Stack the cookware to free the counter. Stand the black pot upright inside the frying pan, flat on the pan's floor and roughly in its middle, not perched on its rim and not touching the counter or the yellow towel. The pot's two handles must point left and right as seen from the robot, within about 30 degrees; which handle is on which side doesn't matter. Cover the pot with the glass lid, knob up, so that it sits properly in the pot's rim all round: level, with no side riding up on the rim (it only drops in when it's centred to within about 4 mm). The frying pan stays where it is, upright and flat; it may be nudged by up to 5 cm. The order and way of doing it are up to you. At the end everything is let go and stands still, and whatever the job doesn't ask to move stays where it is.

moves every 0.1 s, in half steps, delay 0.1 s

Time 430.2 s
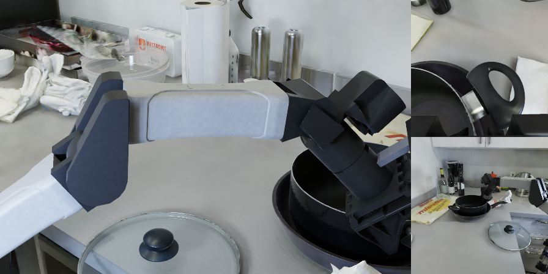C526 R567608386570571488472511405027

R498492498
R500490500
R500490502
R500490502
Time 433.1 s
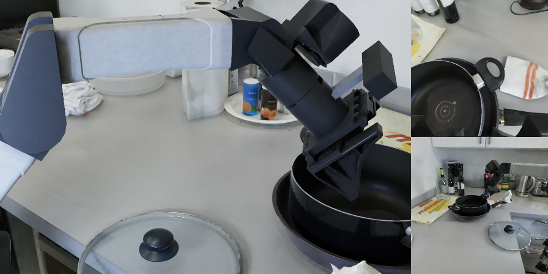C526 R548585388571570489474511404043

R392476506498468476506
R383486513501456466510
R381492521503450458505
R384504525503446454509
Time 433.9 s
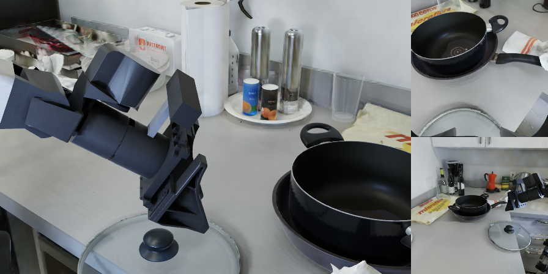C526 R497593383582555516513509401063

R380526525501448458505
R396522524499454464506
R407522519498458470500
R435518515496468478500
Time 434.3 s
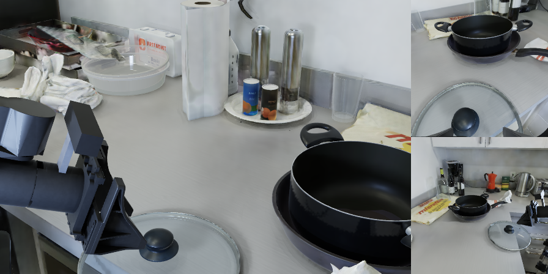C526 R476599384585538536537506407071

R451520512495476488500
R471526508494484498500
R482532505492490507500
R488534503491494509500
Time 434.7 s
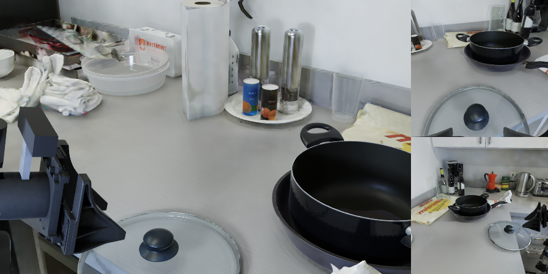C526 R470597386585526546547502412072

R490530503491494509500
R492528503493496509500
R494528502493496509500
R494524502494496506500
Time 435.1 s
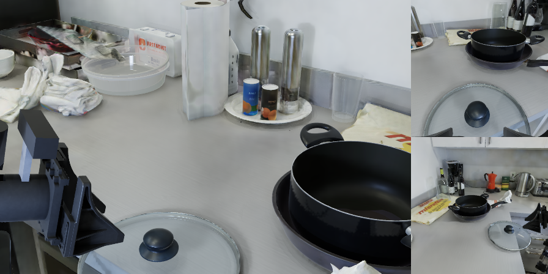C526 R470599386584528546548502412072

R494518502496496504500
R496508502
hold
hold
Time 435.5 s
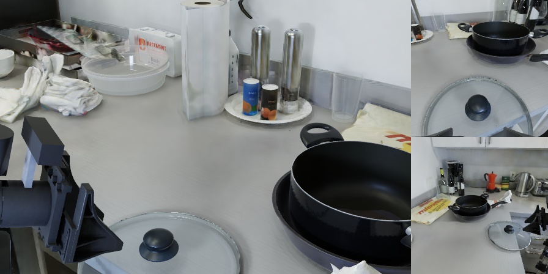C526 R469602386583532547549501413072

hold
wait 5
R510498505
R519498511
R540498523
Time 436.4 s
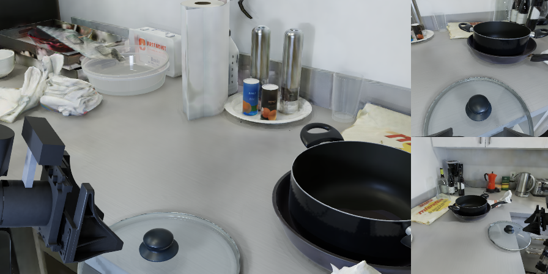C526 R469602386582532547549501413072

R559488534
R578476544505502492500
R592454553509502483500
R592442553514502477500
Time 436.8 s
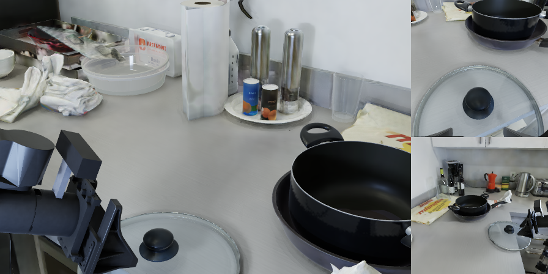C526 R473612389578544545549501413072

R586442546516502473500
R565460531514502477500
R548478522511504481500
R537484515509502483500
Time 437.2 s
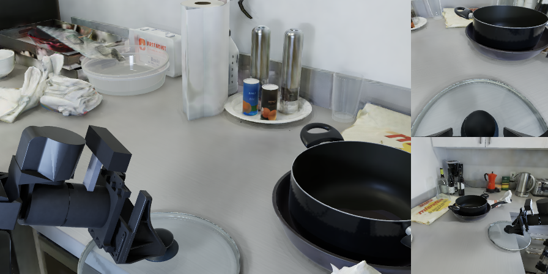C526 R482612395579540546550501413072

R529490512509504485500
R523494506507502487500
R516500503505504490500
R512498501505502492500
